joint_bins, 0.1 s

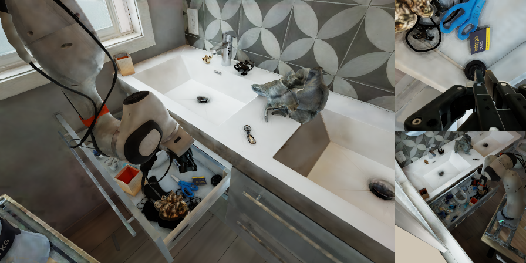R joints 2 33 -29 -143 -18 191 61, 459 -249 -137, 20 -30 -93, 89 45 5, 6. Camera 106 -475 434, 63 36 -69, 46 -89 -5

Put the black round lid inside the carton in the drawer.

127 136 126 133 128 135 125 0
